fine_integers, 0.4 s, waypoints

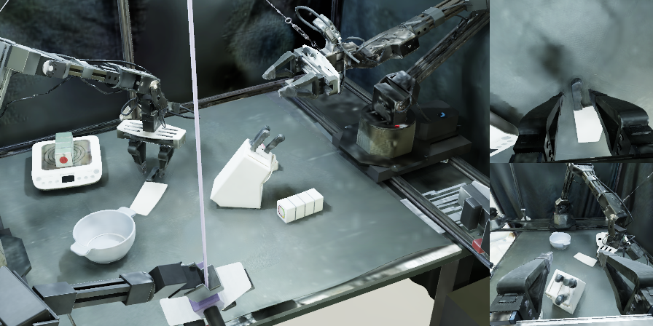R 15 -178 260, 5 100 -6, 100 -5 2, 63. L 178 45 16, -2 1 -100, -70 -71 0, 33. Camera -1076 450 910, 74 -38 -56, -46 -89 0
1538,-17755,26045,-12824,-12503,-12292,6320,17772,4506,1580,-29058,11877,296,3299

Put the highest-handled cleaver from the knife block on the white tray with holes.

1527,-17737,26030,-12818,-12506,-12287,6320,17737,4487,5357,-29054,11875,304,3356
